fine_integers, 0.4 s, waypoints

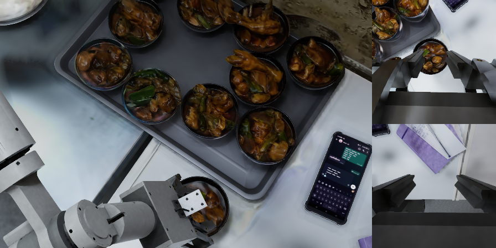R 406 -474 178, 3 1 -100, 0 -100 -1, 74. L 410 -74 106, 39 -17 -90, -51 -86 -6, 44. Camera 236 -162 1043, 29 19 -94, 55 -84 0
40563,-47369,17791,-31297,-53,-447,7420,40972,-7365,10575,28938,-8082,6730,4364

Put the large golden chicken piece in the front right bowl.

40540,-47372,17762,-31306,-53,-435,7420,42942,-6119,14133,29537,-6712,7063,7407
